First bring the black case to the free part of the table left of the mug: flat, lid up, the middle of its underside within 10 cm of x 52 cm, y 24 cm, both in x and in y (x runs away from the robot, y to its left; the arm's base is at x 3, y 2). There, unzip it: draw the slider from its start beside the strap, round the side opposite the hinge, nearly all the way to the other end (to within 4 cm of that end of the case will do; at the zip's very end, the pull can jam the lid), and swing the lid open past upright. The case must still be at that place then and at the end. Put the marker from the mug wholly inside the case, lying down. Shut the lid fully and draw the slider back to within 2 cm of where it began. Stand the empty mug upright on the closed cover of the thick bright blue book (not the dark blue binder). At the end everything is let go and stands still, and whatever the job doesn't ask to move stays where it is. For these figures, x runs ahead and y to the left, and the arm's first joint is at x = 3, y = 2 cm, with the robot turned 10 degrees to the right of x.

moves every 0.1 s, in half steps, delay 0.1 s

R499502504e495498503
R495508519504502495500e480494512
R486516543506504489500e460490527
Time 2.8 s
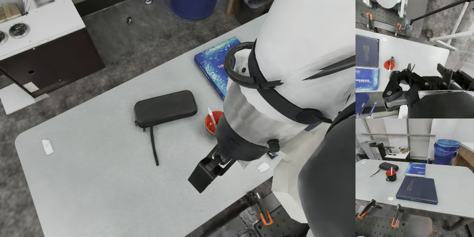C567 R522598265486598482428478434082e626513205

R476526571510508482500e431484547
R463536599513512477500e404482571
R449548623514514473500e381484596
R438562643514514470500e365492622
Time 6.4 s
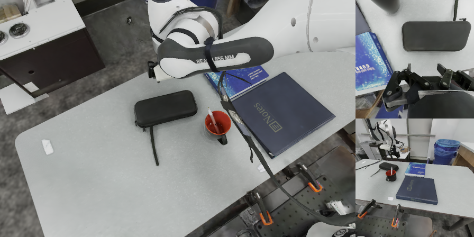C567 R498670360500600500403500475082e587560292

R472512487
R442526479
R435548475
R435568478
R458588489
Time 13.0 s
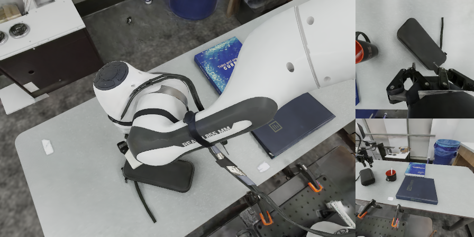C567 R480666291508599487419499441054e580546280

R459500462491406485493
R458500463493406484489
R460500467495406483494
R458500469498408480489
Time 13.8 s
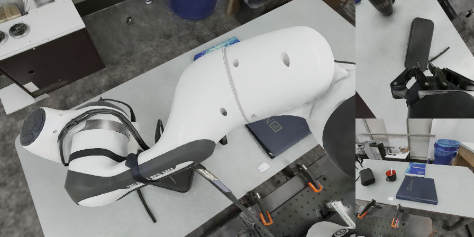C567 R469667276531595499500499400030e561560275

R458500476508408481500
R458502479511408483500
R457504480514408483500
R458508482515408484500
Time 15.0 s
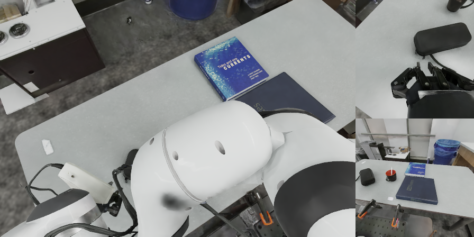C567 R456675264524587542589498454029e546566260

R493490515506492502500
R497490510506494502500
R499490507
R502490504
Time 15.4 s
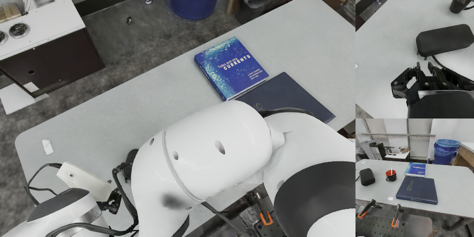C567 R455675265522587544590499456029e546566260

R503492503
R503494500
hold
hold
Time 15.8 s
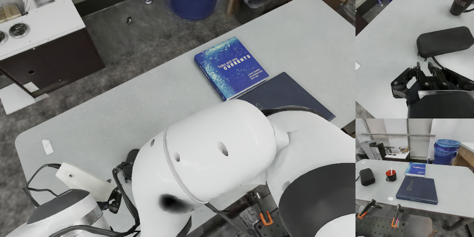C567 R455673266522586545590500457029e547565260

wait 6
R516518493498498499500
R531532487498496499500
R533532488
R529536503
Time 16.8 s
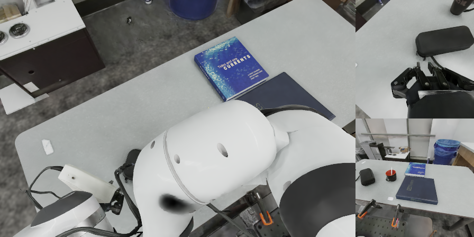C567 R457676264522586545591499458029e547565260

R519534515
R514532521
R509526518
R506524512
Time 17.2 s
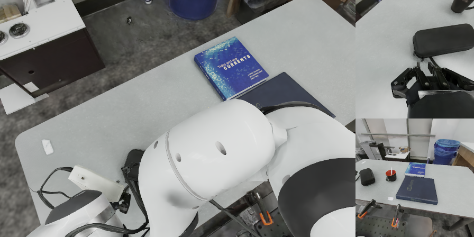C567 R460680266522586546591498459029e547565261

R504524508
R502524507
R502526507
R501524506
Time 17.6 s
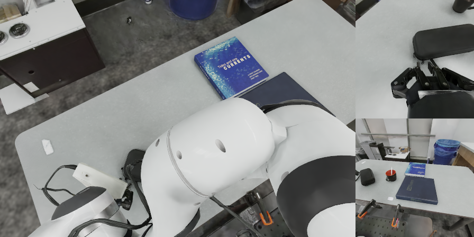C567 R461682268522586546591499459029e548565262

R501526506
R501526506
R500522503
R498518499
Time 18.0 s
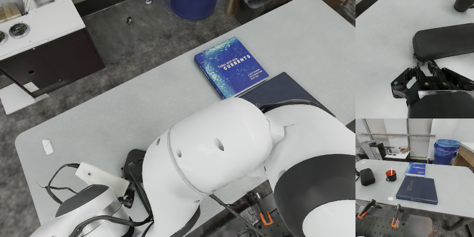C567 R462685269522586546591499459029e548566263

R497514497
R497512497
R497510497
R497510497
R497510497
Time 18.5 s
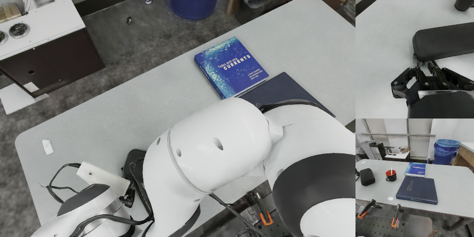C567 R462686269521586546591499459029e548567263

R498508496
R498504496
R497500497
hold
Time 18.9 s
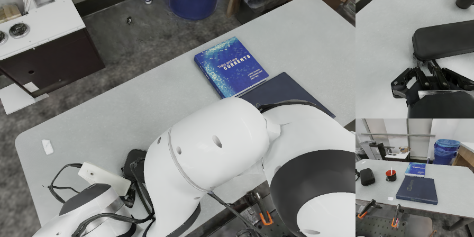C567 R462687269521587546591499459029e548568264

hold
R498498499500500500472
R500498500500498500472
R500500500500500500474
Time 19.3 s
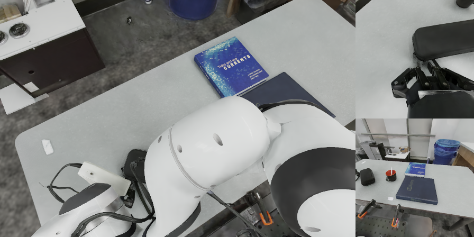C567 R462687269521587545591499459022e548568264

R500500503500500500483
R502500501500500500492
R502500501500500500494
R502500501500500500494
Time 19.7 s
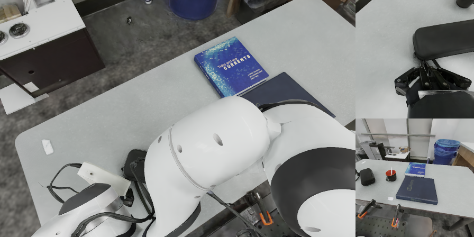C567 R461687269521587545591500459006e548568264

R502500501500500500494
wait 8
R500500497487498507494
R497502495471498513494
R498502493458498520494
R503502493450498521494
R508502493447498521494
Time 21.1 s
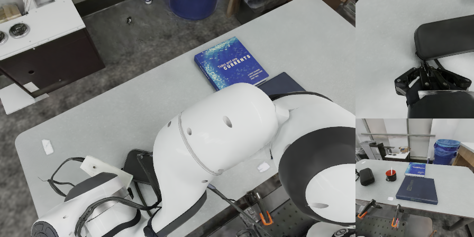C567 R459686269513594532591502459006e554567271

R512504489446498518494
R510508488451500516494
R505510484455502515494
R499512489468512510495
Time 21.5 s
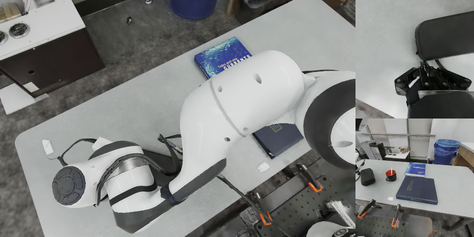C567 R459685269503599511590502457006e562567280

R492514494481522505495
R489516501490534500495
R484516507494544498495
R481516513497550497495
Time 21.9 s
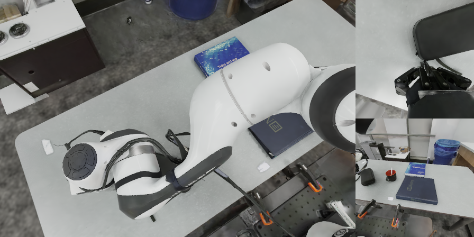C567 R458685269499600501585502447006e566569284

R481518518497554497495
R482518522498554496495
R483518525498556496495
R487518528500556497495
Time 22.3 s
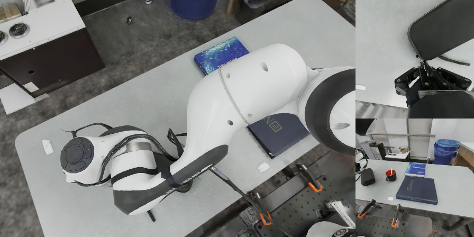C567 R456685272499600500568501427006e565570284

R489518530500556497495
R495518532500556497495
R498518532499556494495
R503518531499556494495
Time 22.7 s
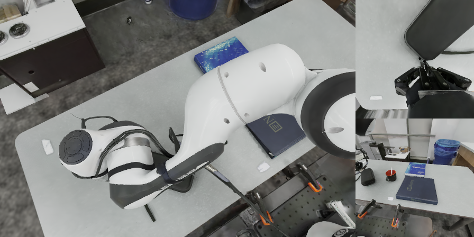C567 R454685275498600499545501411006e564570283

R506518531499556494495
R510518532501556493495
R512518533502554494495
R513518531502550494495
